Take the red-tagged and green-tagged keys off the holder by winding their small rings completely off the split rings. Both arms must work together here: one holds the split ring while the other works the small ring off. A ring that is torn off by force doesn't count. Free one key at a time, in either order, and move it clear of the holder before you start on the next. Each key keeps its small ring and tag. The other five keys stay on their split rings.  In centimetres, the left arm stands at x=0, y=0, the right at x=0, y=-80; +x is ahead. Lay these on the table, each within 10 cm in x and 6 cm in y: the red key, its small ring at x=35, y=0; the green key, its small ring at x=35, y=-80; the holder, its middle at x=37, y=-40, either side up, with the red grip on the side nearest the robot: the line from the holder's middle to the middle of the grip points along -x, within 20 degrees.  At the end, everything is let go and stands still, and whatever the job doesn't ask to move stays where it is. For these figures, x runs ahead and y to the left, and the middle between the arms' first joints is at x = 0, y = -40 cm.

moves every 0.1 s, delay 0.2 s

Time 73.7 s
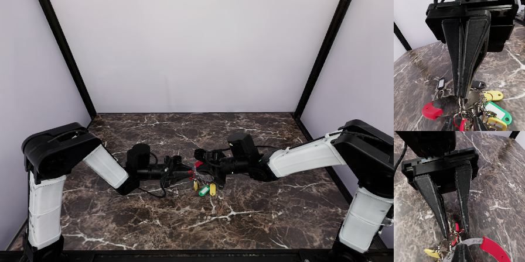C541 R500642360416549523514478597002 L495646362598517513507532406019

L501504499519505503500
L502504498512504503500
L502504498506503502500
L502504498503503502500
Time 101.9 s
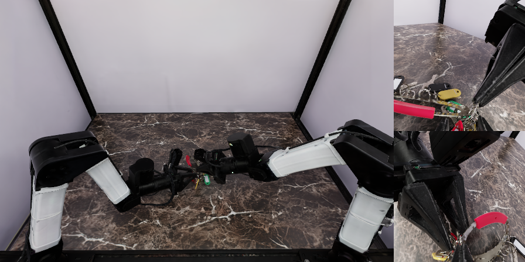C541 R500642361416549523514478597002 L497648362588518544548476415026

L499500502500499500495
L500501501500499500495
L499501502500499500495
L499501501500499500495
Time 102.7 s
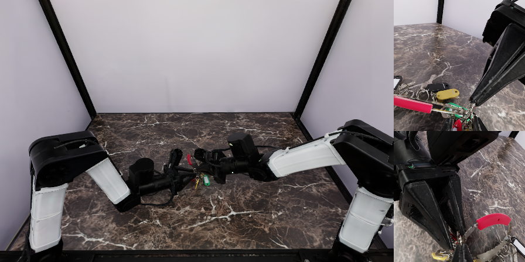C541 R500642361416549523514478597002 L497648362588518543547476415019

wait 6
R500500499500494500499 L498500501
R500500500500489500499 L497500500
R499500499499483500499 L496499499
R499500499499480499499 L496500498
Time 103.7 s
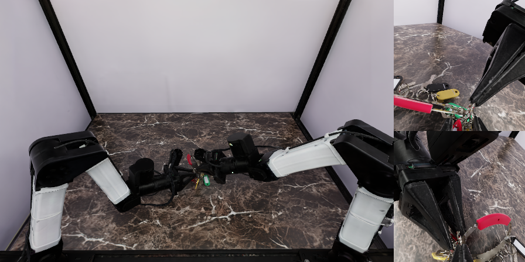C541 R500642361416549523513478597002 L497647362588517544547476415019

R500501498499479499499 L496500497
R501501497500478499499 L496499496
R501502496500478499499 L496499495
R502501497500478499499 L496499495499503501500
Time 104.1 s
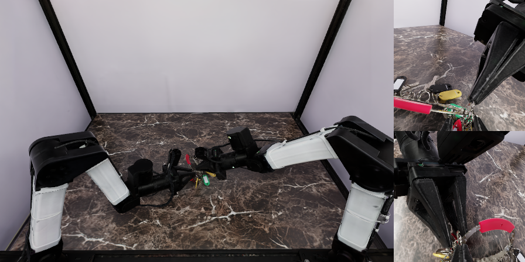C541 R499642362413548508497479598002 L496647362587516546549476416019

R503501497499484499499 L497499495499503501500
R504502496499489499499 L498499496499503501500
R505502496499494499499 L499500495499503501500
R504503496498496499499 L499500495498503501500
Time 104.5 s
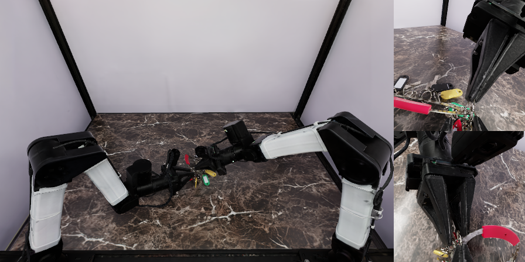C541 R498642362413548493481478596002 L495647362587516547549477416019

R504502497497498499499 L499500496498503501500
R504502498497498499499 L499500496499503501500
R504503499497499499499 L500501498
R504504499497500498499 L499502499
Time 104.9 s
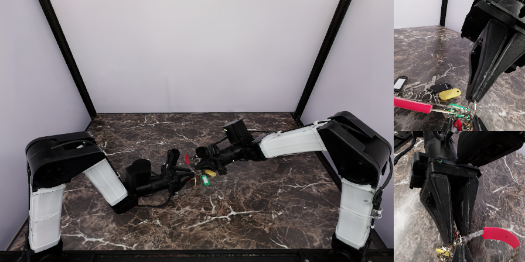C541 R499641361413548491477477595002 L495646362587516546548476416019

R503504500 L499503500
R502504501 L499503501
R502504502 L499503502
R502503502 L499502502
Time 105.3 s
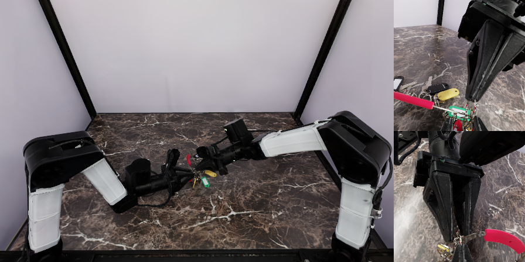C541 R499641360413548488476479595002 L495646361589517543546476415019

R502503502 L499502502
R502502502 L499501502
R501502502
R501502502
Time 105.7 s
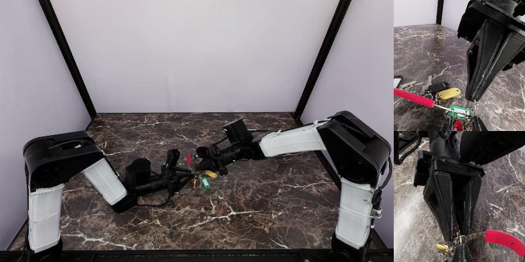C541 R499642360413548488476479595002 L495646361589517543546476415019

R501502502
R501501501
R501501502
R501501501
R501501501
R501501501
R501501501
R501501501
R501501501
L500502501499499500514
L500504501499499500507
